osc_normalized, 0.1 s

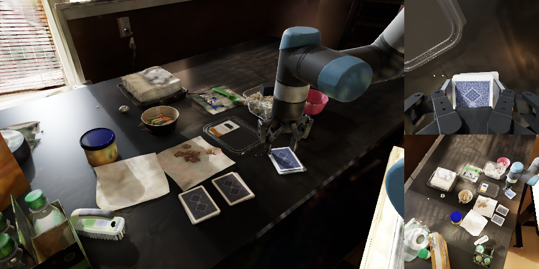R 365 -66 28, 0 0 -100, -71 -71 0, 58. Camera 190 499 473, 50 -64 -58, -80 -60 -3

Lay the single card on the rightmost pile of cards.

[0.000, 0.000, 0.000, 0.000, 0.000, 0.000, -0.13]
